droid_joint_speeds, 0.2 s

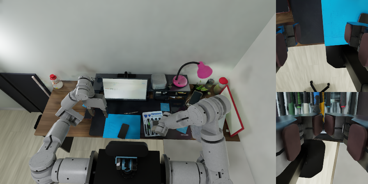R joints 46 106 113 114 142 -13 -124, 379 -202 59, 17 2 -99, 8 -100 -1, 19. L joints -151 -85 133 -110 -69 138 -78, 439 270 206, 0 0 -100, -13 -99 0, 98. Camera -104 -39 1334, 57 1 -82, 3 -100 1

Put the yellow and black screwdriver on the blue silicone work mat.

[0.00, 0.00, 0.00, 0.00, 0.00, 0.00, 0.00, 0.78, 0.00, 0.00, 0.00, 0.00, 0.00, 0.00, 0.00, 0.07]
